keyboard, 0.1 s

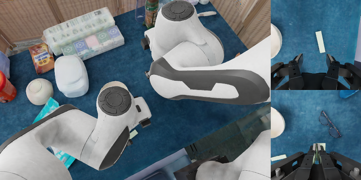R 90 674 325, 0 100 -1, 91 0 42, 2. L -48 732 149, -2 100 2, 42 2 -91, 51. Camera 836, 0 92 38, 100 0 0

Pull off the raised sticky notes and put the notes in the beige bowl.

R> a8 f1 s1 x2 L> a12 r8 s4 z6
